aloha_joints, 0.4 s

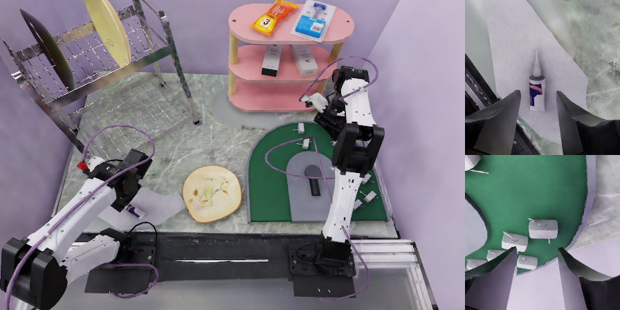R joints -8 138 132 -85 0 -64, 438 -395 85, -3 0 -100, 83 -55 -2, 49. L joints -21 57 40 -66 -35 -79, 166 317 92, 30 50 -81, 87 -49 1, 44. Camera -175 -9 962, 50 -1 -87, 2 -100 3
[-0.365, 0.997, 0.693, -1.147, -0.618, -1.385, 0.51, -0.132, 2.410, 2.302, -1.490, 0.004, -1.115, 0.56]

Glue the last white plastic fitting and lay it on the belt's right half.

[-0.364, 0.989, 0.725, -1.203, -0.616, -1.385, 0.52, -0.100, 2.453, 2.546, -1.681, 0.006, -1.070, 0.56]
